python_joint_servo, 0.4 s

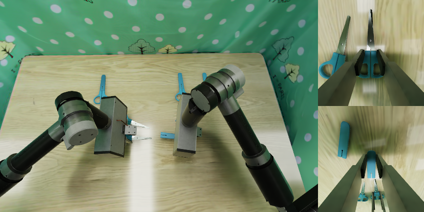R joints 129 -102 -119 -77 12 115 135, 406 -44 35, 1 3 -100, -99 17 0, 16. L joints -108 -84 144 -105 -27 97 31, 412 118 14, -1 -27 -96, -100 3 0, 22. Camera 268 41 621, 39 -4 -92, -4 -100 3
right.servo_j([2.250, -1.783, -2.082, -1.343, 0.206, 2.009, 2.356])
right.gripper.move(0.016)
left.servo_j([-1.880, -1.472, 2.505, -1.839, -0.477, 1.699, 0.547])
left.gripper.move(0.022)

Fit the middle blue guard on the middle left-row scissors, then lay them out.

right.servo_j([2.297, -1.792, -2.171, -1.262, 0.259, 1.969, 2.301])
right.gripper.move(0.013)
left.gripper.move(0.019)
